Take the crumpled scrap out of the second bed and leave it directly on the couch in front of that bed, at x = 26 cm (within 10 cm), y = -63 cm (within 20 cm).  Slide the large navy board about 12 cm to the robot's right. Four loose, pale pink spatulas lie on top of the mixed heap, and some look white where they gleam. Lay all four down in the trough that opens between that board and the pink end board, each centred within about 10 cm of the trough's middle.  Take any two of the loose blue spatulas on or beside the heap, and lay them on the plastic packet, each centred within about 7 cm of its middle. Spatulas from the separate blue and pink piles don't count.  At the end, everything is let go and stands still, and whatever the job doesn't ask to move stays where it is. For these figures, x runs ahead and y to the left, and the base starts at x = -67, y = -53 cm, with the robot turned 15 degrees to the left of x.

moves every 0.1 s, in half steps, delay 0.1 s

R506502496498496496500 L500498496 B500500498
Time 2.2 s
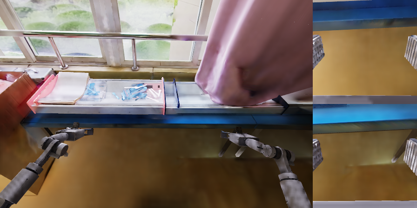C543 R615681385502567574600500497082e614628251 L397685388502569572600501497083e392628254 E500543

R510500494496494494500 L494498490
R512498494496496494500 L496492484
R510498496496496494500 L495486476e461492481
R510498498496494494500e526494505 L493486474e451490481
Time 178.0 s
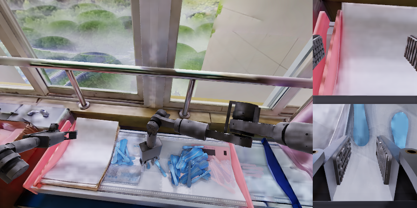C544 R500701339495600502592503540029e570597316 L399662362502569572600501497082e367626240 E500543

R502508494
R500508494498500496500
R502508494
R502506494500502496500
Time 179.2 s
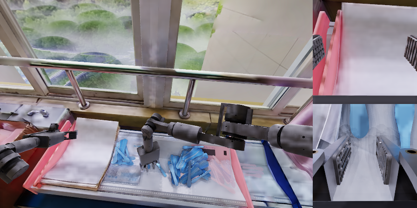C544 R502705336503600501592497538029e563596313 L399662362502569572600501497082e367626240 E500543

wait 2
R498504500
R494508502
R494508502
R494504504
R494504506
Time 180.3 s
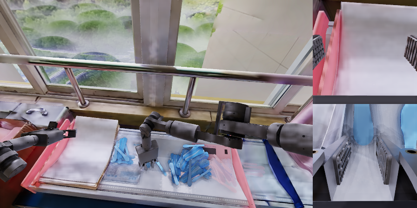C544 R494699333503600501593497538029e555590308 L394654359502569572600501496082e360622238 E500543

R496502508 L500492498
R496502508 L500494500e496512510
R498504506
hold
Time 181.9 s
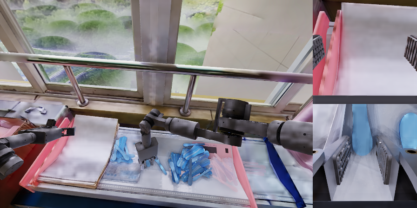C544 R495697340503600501593497537029e555587313 L395650363502569572600501496082e360621244 E500543

R500500500
hold
R502500500
hold
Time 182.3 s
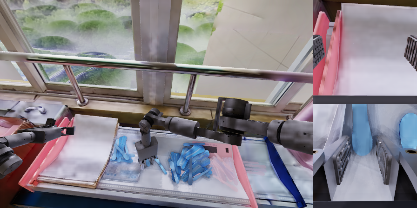C544 R495696340503600501593497537029e555587314 L395649363502569572600501496082e360621245 E500543

hold
hold
hold
R500500500500500500491
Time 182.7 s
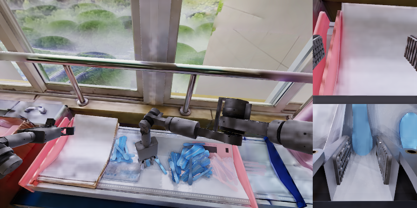C544 R495696340503600501593497537029e556587314 L395649363502569572600501496082e360621245 E500543

R500500500500500500491
R500502500500500500494
hold
hold
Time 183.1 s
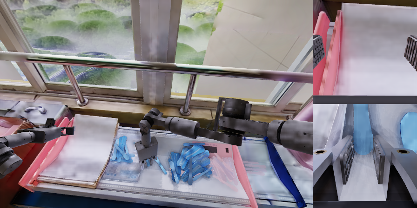C544 R494696339503600501593497537021e556587314 L395649363502569572600501496082e360621245 E500543

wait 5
R500496500
R500490500
R500484500
R500480500
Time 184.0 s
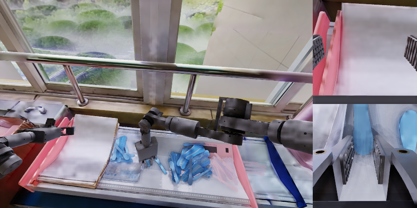C544 R495695339503600501593497538021e556587314 L395649363502569572600501496082e360621245 E500543

R500474502
R498470502
R498482502
R500496502
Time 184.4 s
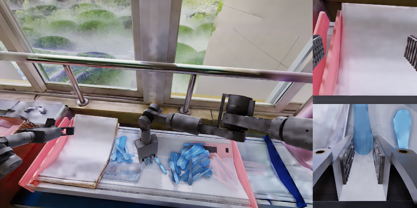C544 R495689339503600501593497538021e558586316 L395649363502569572600501496082e360621245 E500543

hold
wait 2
R490498504498504504500
R480494509496506508500
R478494511496508510500
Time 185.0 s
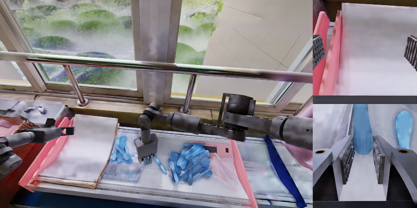C544 R493689339501600500593499536021e559585316 L395649363502569572600501496082e360621245 E500543

R478496511498508508500
R478496511498506508500
R482496509496506508500
R484500507496506506500
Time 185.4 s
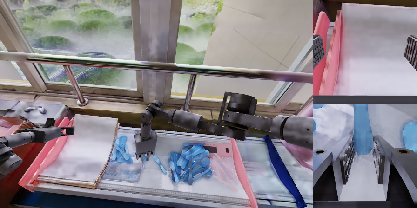C544 R488687342493600497595507530021e558585317 L395649363502569572600501496082e360621245 E500543

R484502507498504504500
R486502509500504504500
R486500507498504504500
R488502504498502504500
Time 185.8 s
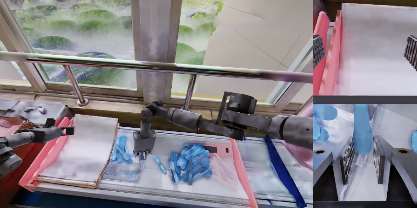C544 R486688344491600497596510527021e557584316 L395649363502569572600501496082e360621245 E500543

R488500504500502504500
R492500502
R492502502498502502500
R490504504
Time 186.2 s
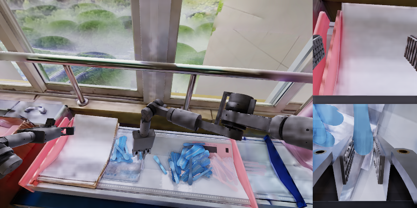C544 R484688344488599496596512526021e556584316 L395649363502569572600501496082e360621245 E500543

R492504504500502502500
R492502502
R492504502498502502500
R490504502
